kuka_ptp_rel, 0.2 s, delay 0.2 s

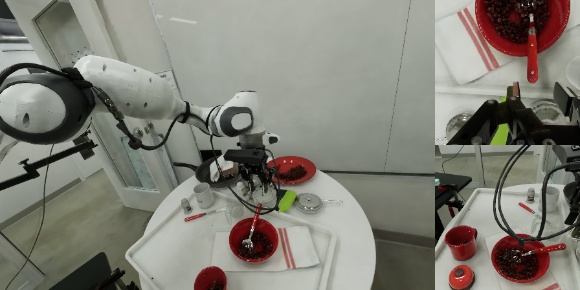R joints 0 48 -11 -76 3 115 -21, 688 -121 166, -17 -7 -98, -20 98 -4, 42. Camera 300 -468 594, 55 73 -39, 71 -66 -24

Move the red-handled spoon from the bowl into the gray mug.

PTP_REL {A1 0.36, A2 0.46, A3 -0.58, A4 0.64, A5 0.54, A6 -0.60, A7 -0.36}
GRIP(41.7)
